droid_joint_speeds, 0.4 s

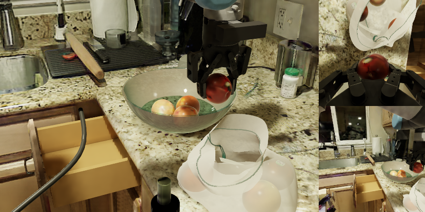R joints -201 -69 89 -110 -90 86, 629 -99 158, -1 0 -100, -96 29 1, 57. Camera 80 -570 488, 57 68 -46, 77 -64 0

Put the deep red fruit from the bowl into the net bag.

[-0.17, -0.01, 0.03, -0.01, 0.00, -0.15, 0.63]
